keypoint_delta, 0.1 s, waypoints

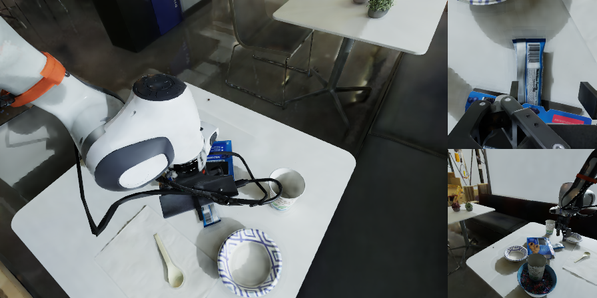R -99 543 253, 0 100 -2, -96 0 -29, 68. Camera 638, -5 80 60, 100 6 0

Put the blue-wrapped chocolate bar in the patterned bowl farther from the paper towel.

R513517502495499503504500504
